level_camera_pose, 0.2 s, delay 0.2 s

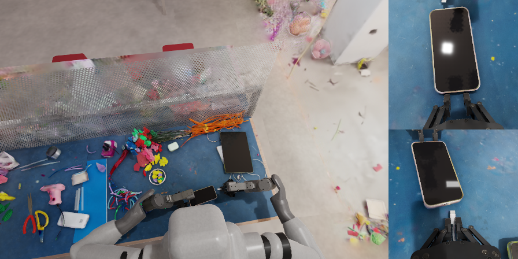R 122 1227 248, -78 63 6, -8 -19 98, 8. L -68 1234 190, 53 83 15, 28 0 -96, 23. Camera 1249, -2 90 44, 100 2 0
R530807312422563506492481598008 L483809297553583515528500404023

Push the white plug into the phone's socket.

R530807311421561491468472590000 L483809297553583515528500404022
